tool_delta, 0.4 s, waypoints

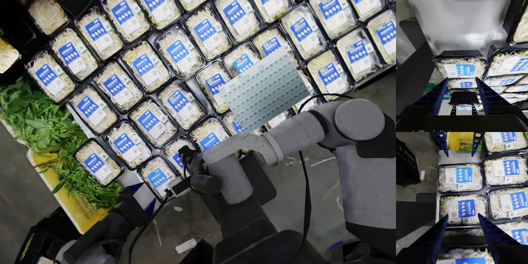R -38 679 -199, -40 88 -27, -57 0 82, 72. L -180 695 -302, 29 94 20, -57 0 82, 70. Camera 828, 0 99 -12, 100 0 0

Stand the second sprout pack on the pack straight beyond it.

R529498560501500500499 L556498501500500499499
